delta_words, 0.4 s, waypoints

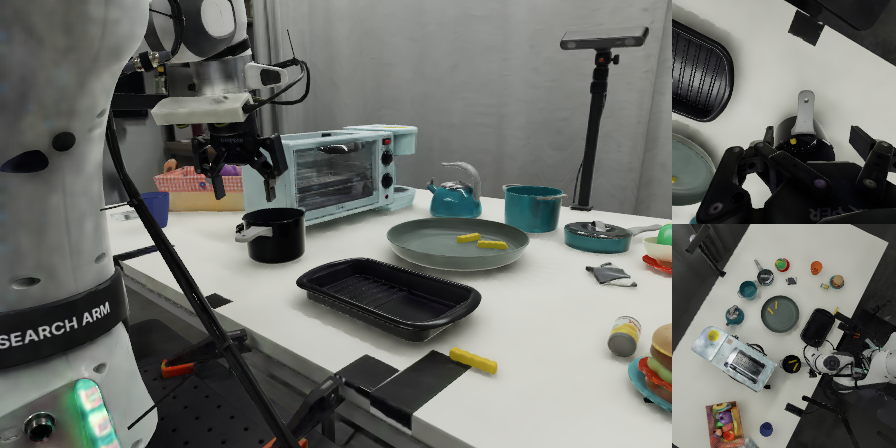R -150 149 727, 5 98 17, -95 0 31, 88. Camera 279, -1 26 97, 100 4 0

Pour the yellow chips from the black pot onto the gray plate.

R right 1 down 14 away 2 tipaway 0 close 16
